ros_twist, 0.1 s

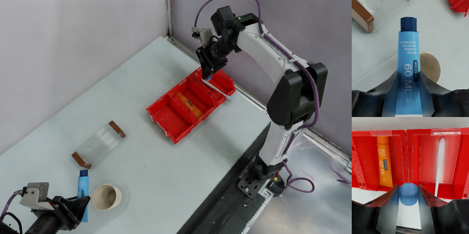R 390 -424 148, 40 18 -90, -8 -97 -23, 28. L 364 179 157, 42 -72 -55, -68 -66 33, 29. Camera 153 -18 764, 29 -28 -91, -72 -70 -1

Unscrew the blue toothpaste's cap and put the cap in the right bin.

right_twist: {linear: {x: 0.002, y: -0.047, z: -0.027}, angular: {x: -0.25, y: 0.02, z: 0.07}}
right_gripper: {position: 0.000}
left_twist: {linear: {x: -0.007, y: 0.043, z: -0.067}, angular: {x: 0.21, y: -0.12, z: -0.04}}
left_gripper: {position: 0.000}
